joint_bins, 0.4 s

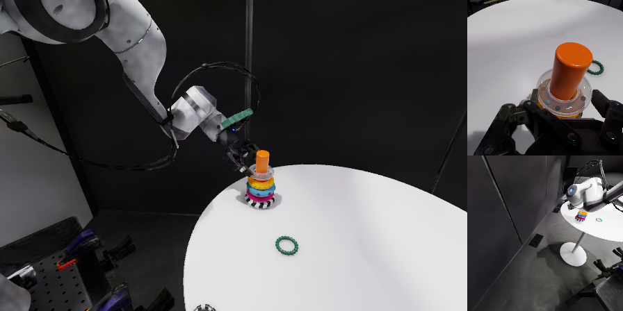R joints 8 42 1 -97 -67 118 -48, 682 -75 128, 17 -80 -57, -97 -23 2, 80. Camera 186 -487 528, 60 64 -48, 72 -69 -1

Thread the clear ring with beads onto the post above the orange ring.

128 128 128 128 128 127 128 255
